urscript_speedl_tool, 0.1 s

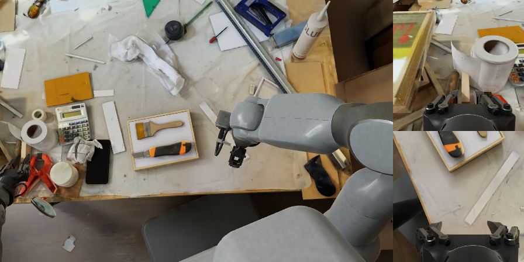R 125 1053 249, 0 100 0, 31 0 95, 88. L -568 1152 249, -6 66 74, 100 0 9, 30. Camera 1193, 0 96 28, 100 0 0

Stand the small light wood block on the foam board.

speedl(in_tool([0.000, 0.000, 0.000, 0.00, 0.00, 0.00]), a=5) # right
rq_move(1) # right
speedl(in_tool([-0.027, 0.008, 0.017, 0.00, 0.00, 0.00]), a=5) # left
rq_move(181) # left
